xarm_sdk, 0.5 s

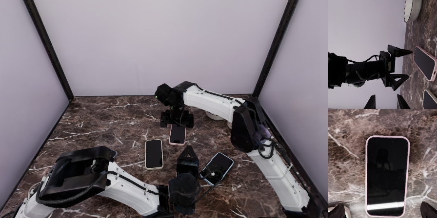R 406 -62 75, 31 -5 -95, -10 -99 1, 94. L 207 -89 151, 98 -18 0, 0 -4 -100, 26. Camera -174 -5 666, 77 0 -64, -1 -100 -1
right.set_servo_cartesian([405.8, -61.6, 74.6, 179.1, -18.4, -5.6])
right.set_gripper_position(850)
left.set_servo_cartesian([207.4, -89.1, 151.1, -89.8, -2.3, -100.2])
left.set_gripper_position(232)

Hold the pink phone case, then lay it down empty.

right.set_servo_cartesian([406.2, -62.1, 75.7, 179.2, -18.8, -5.6])
left.set_servo_cartesian([199.1, -103.0, 152.0, -90.3, 0.8, -100.9])
left.set_gripper_position(228)
